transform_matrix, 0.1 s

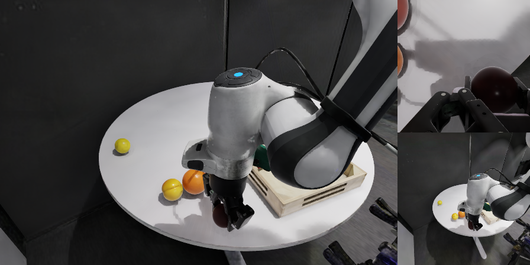R 460 306 58, 3 1 -100, -100 0 -3, 52. Camera 199 536 531, 69 -45 -56, -56 -82 -3
matrix: 0.000 -0.999 0.035 0.460 -1.000 0.001 0.011 0.306 -0.011 -0.035 -0.999 0.058; gripper: 0.052

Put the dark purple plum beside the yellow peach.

matrix: 0.008 -1.000 -0.001 0.482 -1.000 -0.008 0.005 0.321 -0.005 0.001 -1.000 0.074; gripper: 0.012
